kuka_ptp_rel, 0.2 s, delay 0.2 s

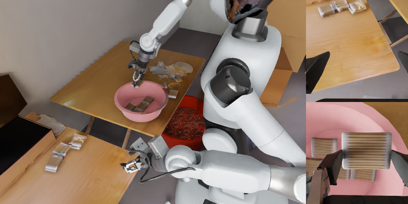R joints 51 62 -116 95 161 -15 34, 538 -182 124, 27 -1 -96, -3 -100 0, 69. L joints 121 -70 -71 -136 -27 27 28, 293 341 182, 79 -20 -58, -24 -97 0, 98. Camera -51 834 970, 33 -69 -65, -90 -43 0

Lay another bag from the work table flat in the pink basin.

R: PTP_REL {A1 -3.30, A2 0.42, A3 0.86, A4 -1.82, A5 -1.27, A6 1.12, A7 -0.41}
R: GRIP(56.5)
